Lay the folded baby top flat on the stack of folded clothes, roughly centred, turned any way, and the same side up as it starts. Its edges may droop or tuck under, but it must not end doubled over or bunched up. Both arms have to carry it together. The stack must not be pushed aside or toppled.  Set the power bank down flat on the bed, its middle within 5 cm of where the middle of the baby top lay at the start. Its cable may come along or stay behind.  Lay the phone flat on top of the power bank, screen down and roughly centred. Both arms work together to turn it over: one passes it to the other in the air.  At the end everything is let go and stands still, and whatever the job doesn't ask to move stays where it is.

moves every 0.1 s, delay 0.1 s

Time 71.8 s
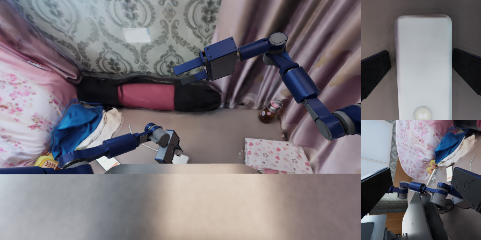C559 R501606355406530483523591536086e602595305 L499725323532594491471500404086e431617283 E500560

L500491500
L500482500
L496470501500498500500
L492461503500496501500
L479470506499486502500e478515482
L468481510498477503500e478517477
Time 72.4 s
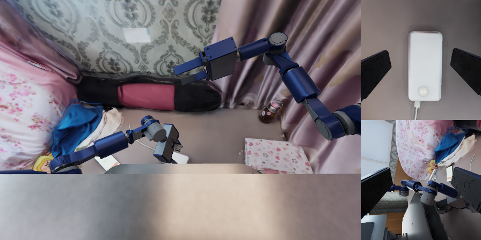C559 R501606355406530483523591536086e602595305 L498710325533594493478501402086e423620281 E500560

L463488511498474503500
L464490512499473503500
L463492512499473504500
L463492512498474504500
L463491512498474503500
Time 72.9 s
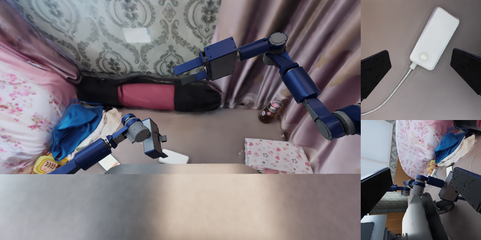C559 R501606355406530483523591536086e602595305 L480703331528596505527497404086e414627270 E500560

L464490512499473503500
L464491512499473503500
L464491512498474503500
L464492510498474503500
L465493509498473503500
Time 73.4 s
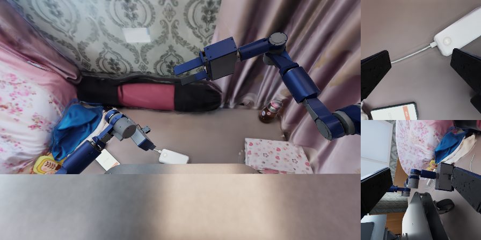C559 R501606355406530483523591536086e602595305 L460698338518597514571498429086e412629264 E500560

L465496505498473502500
L465498503498473502500
L465501499497473502500
L467502497497474501500e499502494
L467505493496473500500e498502492
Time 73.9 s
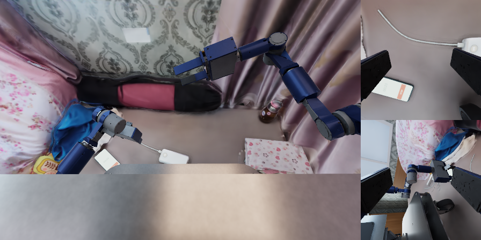C559 R501606355406530483523591536086e602595305 L441697340506598516596498473086e413630260 E500560

L466507491496473500500
L466510488496474500500
L467512485496474500500
Re501501500 L482508490498485500500e495502493
L482508490498485499500
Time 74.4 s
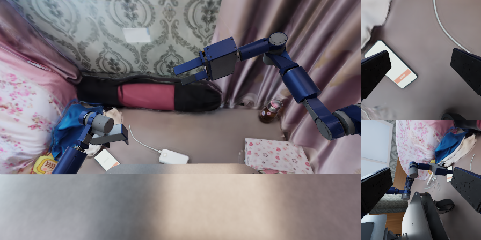C559 R501606355406530483523591536086e602595305 L424701334500599511598498520086e414631255 E500560

L472511486497477499500
L467513484496473499500
Re501501500 L482508490497485499500e496501497
L482508491498485499500
L476510488497479500500
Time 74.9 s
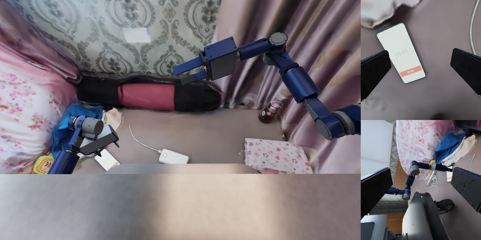C559 R501605355406530483522591536086e602595305 L413705328499600506585497553086e412631252 E500560

L473511486496477500500
L480509489497483499500
L486506493499489499500
L493503497500495500500
L498501499
